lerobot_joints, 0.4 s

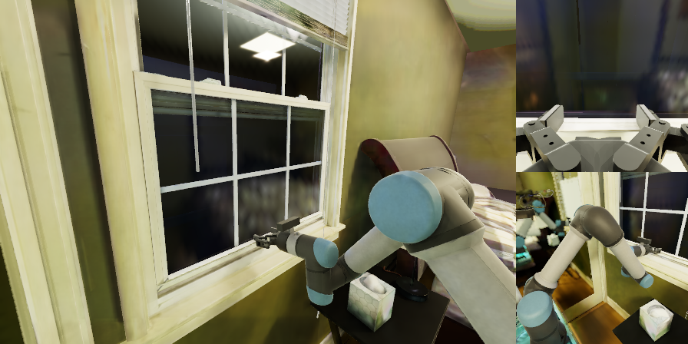R joints -191 -44 101 -226 -80 -2, 795 32 311, 98 0 -19, 0 -100 0, 85. Camera 228 541 718, 75 -63 -20, -64 -77 0
{"j1.pos": -190.6, "j2.pos": -44.4, "j3.pos": 101.2, "j4.pos": -225.8, "j5.pos": -79.6, "j6.pos": -2.2, "grip.pos": 99}

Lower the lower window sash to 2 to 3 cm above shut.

{"j1.pos": -190.6, "j2.pos": -44.9, "j3.pos": 101.8, "j4.pos": -224.5, "j5.pos": -79.7, "j6.pos": -2.1, "grip.pos": 100}
